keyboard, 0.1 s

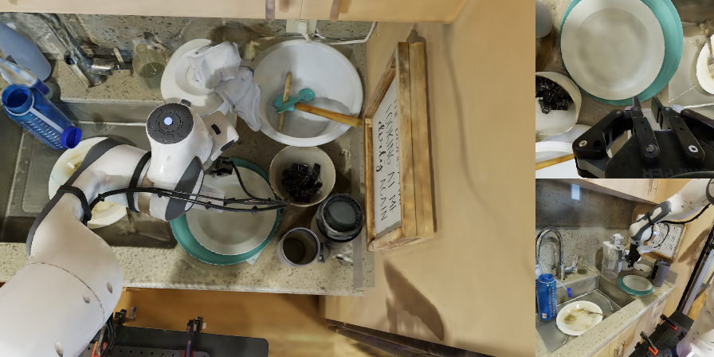R -125 959 285, 4 100 7, -98 3 18, 23. Camera 1276, 1 96 27, 100 -1 0

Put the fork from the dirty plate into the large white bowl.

> a13 f7 s2 q1 l1
